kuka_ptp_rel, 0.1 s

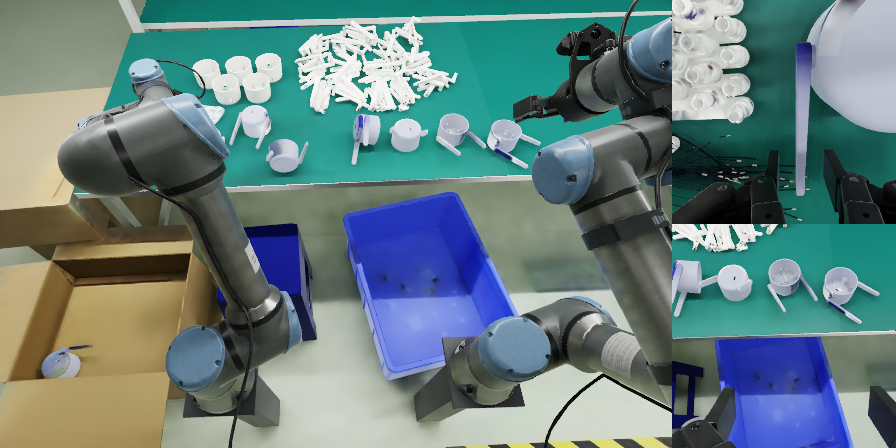R joints -72 -53 -111 -76 81 15, 378 -369 439, 52 0 -85, 0 -100 0, 88. L joints -64 -123 -90 -57 90 29, 649 481 49, 0 0 -100, -5 -100 0, 32. Camera -192 38 1005, 52 -1 -86, -3 -100 -1

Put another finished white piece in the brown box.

L: PTP_REL {A1 0.00, A2 -0.37, A3 -0.23, A4 0.59, A5 0.00, A6 0.00}
L: GRIP(32.2)
